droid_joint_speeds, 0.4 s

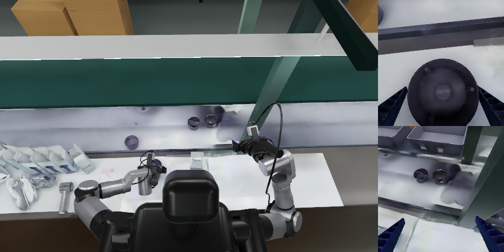R joints -18 -46 -27 -132 -59 90 -81, 439 -313 345, 78 23 -59, 26 -96 -2, 103. L joints -46 52 -73 -105 10 58 6, 436 168 30, 64 -6 -77, -9 -100 0, 103. Camera -100 -6 1321, 54 -3 -84, -4 -100 2

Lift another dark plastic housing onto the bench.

[0.00, 0.00, 0.00, 0.00, 0.00, 0.00, 0.00, 0.00, -0.16, 0.29, 0.13, -0.37, 0.30, 0.20, 0.06, 0.00]
